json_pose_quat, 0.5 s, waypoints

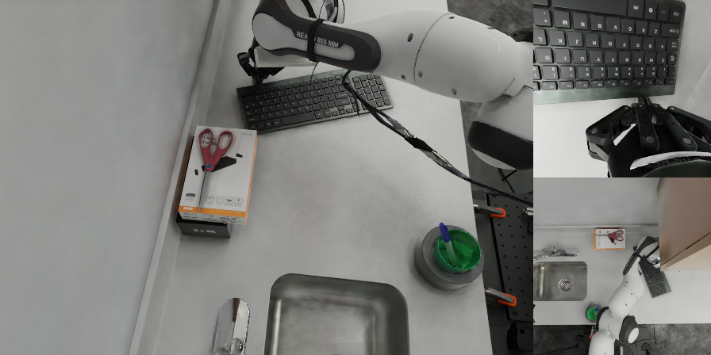R 741 -364 21, 24 8 -97, 91 33 25, 2. Camera 648 303 809, 5 -45 -89, -100 -9 -1
{"arm": {"position": [0.741, -0.364, 0.021], "rotation": [0.073, 0.571, 0.811, 0.103], "gripper": 0.002}}

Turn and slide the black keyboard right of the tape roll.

{"arm": {"position": [0.729, -0.290, 0.020], "rotation": [0.000, 0.492, 0.870, 0.019]}}
